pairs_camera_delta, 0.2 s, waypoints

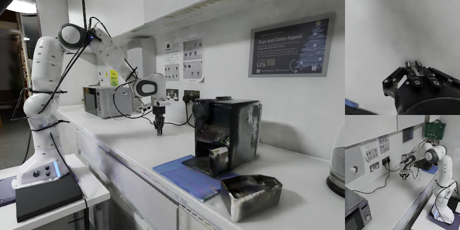R -76 106 1121, 2 98 18, 26 -18 95, 23. Camera 327, 0 -98 -19

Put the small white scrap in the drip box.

position x=+12 y=-27 z=-86 rotation rx=+0.1 ry=-0.4 rz=+0.9 grip=-23
